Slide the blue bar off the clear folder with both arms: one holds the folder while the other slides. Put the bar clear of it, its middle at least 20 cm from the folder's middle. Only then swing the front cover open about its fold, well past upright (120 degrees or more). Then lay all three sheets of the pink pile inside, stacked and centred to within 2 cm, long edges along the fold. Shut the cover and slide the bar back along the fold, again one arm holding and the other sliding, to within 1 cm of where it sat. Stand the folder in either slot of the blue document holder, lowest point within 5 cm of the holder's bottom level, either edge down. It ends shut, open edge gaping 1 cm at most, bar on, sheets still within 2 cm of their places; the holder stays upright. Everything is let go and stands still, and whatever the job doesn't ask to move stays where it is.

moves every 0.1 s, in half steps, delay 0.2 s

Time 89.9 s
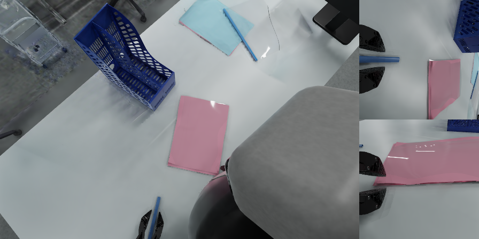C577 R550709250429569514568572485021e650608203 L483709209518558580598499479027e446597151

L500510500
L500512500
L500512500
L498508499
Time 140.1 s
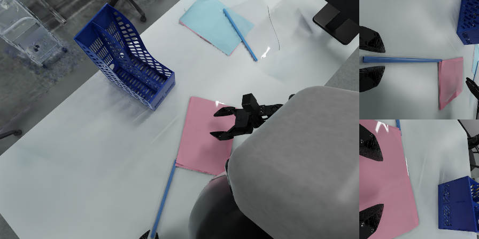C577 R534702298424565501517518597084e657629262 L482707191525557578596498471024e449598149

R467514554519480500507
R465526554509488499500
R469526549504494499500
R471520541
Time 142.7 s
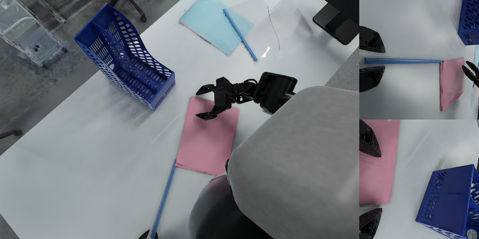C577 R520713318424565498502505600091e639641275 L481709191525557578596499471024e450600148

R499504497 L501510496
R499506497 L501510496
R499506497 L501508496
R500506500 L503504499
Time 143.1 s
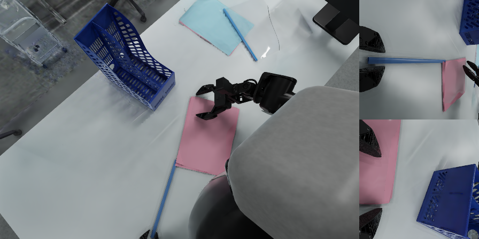C577 R520714318424565498502505600091e639641275 L481712190525557578596499471024e452602148

R500506500
R498506499
R499508497
R501508498
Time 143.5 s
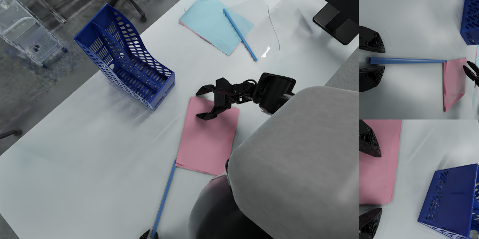C577 R520715318424565498502505600092e638641275 L481712190525557578596499471024e453603147

R500500500 L500500500
hold
hold
hold
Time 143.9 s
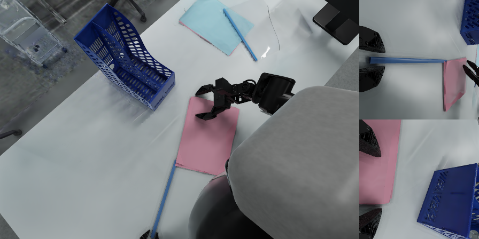C577 R520715318424565498502505600092e638642275 L481712190525557578596499471024e453603147

R500502500 L503500499
L503498499
R500504500 L503498499499502502476
R501504498 L503498499499502502476
R501504498 L500500500500500500484
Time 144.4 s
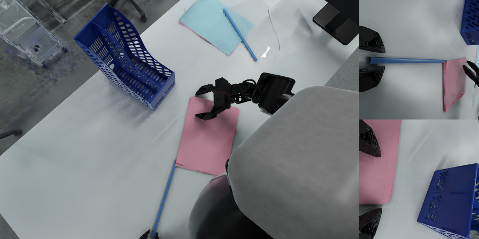C577 R520715318424565498501505600092e638642276 L482712190525557578596499471017e453603147

L500500500500500500490
L500500500500500500490
L500500500500500500490
hold
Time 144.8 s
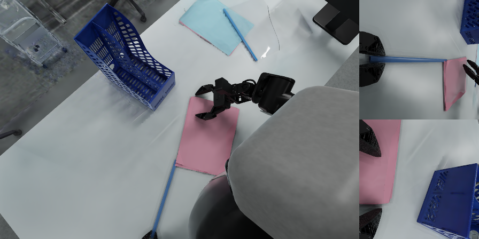C577 R520715318424565498501505600092e638642276 L482712190525557578596499471012e452602147

hold
L503498503
L504496506
L504496506
L504498508
L505498510
L505498510500498500490
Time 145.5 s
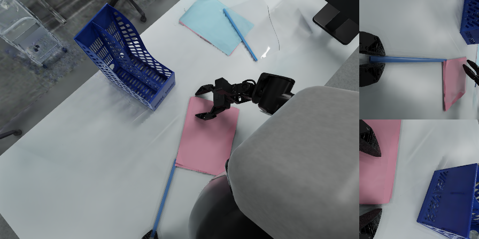C577 R519715318424565498501505600092e638642276 L482712191525557578596499471012e452602148

L505498510
L503500509
L502500511
L502500511
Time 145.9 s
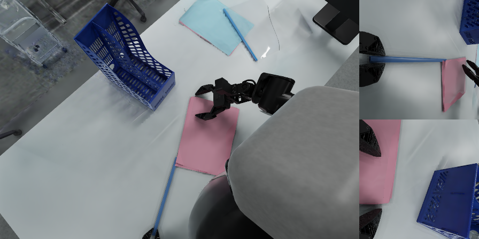C577 R519715318424565498501505600093e638642276 L483711192524557578596499471012e451601148

L502498511
L503498509
L502498511
L502500511
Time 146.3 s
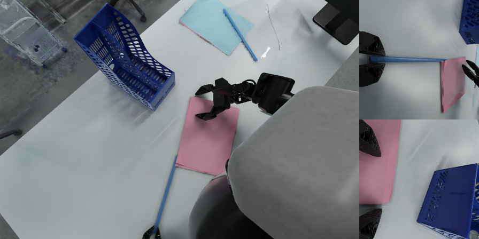C577 R519715318424565498501505600093e638642276 L484712194524558578596499471012e451601148

L502500511
L502500511
L502498511500498500490
L504498512
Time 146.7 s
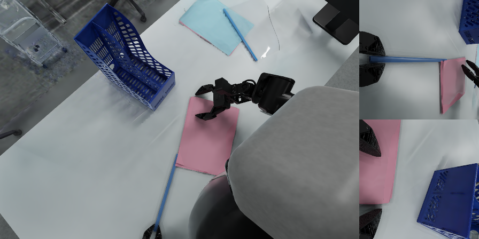C577 R519715318424565498501505600093e638642276 L485712196524558578596499472012e450600149

L502498511
L502498511
L502500511
L502500511
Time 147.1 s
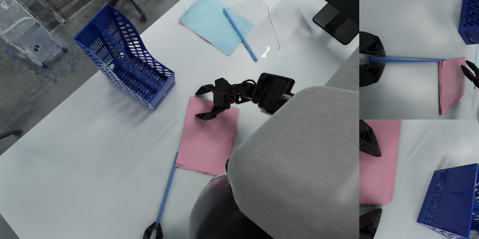C577 R519715318424565498501505600093e638642276 L485711198523558578596499472012e449600149

L502500511
L502498511
L502498513502498501490
L504498514
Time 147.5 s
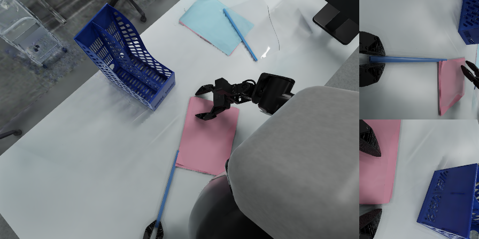C577 R519715318424565498501505600093e638642276 L486712200523558578596499472012e449600149

L504498512
L504498514
L502498513
L502498513
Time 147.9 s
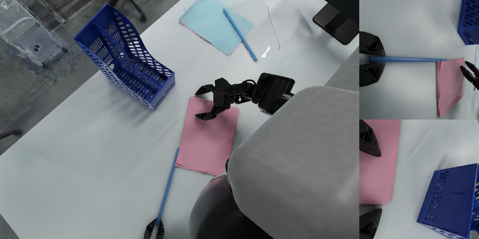C577 R519715318424565498501505600093e638642276 L487712201522558579596499473012e449600149

L502498513
L504498514
L504498514
L504498514501498498490
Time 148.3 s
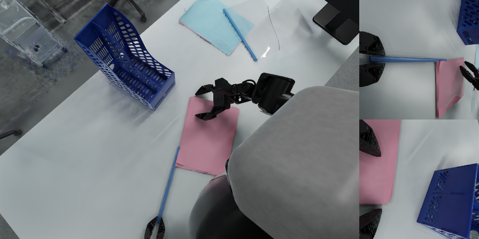C577 R519715318424565498501505600093e638642275 L487712203522558579596499473012e448600150

L502498513
L502500513
L504500514
L504498514
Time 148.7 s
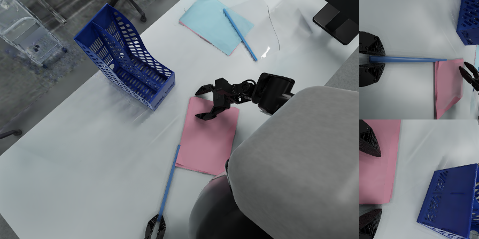C577 R519715318424565498501505600093e638642275 L488712205522558579596499474012e448600150

L502498511
L502498513
L504498514
L503498516
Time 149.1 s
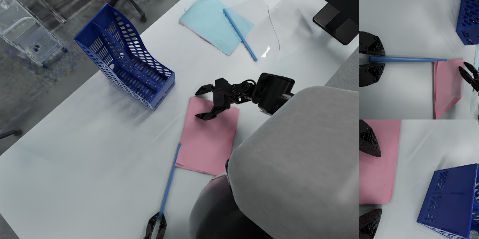C577 R519715318424565498501505600093e638642275 L488712207522558579597499474012e448600150

L504498514
L502498511
L500498506
L500498506
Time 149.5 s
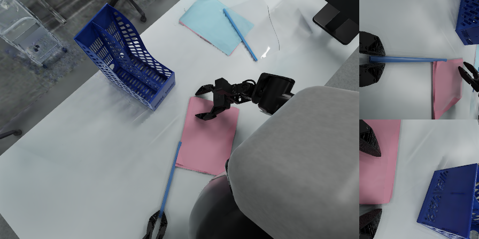C577 R519715318424565498501505600093e638642275 L489712208522558579597499474012e448600150

L500498506
L500498506
L499498504
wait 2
L502498507
R502500501 L503498509
L503500509
L504500508
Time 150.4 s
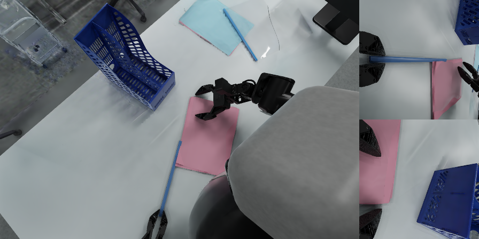C577 R519715318424565498501505600093e638642275 L489711210522557579597499474012e447600151

R502498501 L506500508
L504500506
L504502506500498500490
L504502508
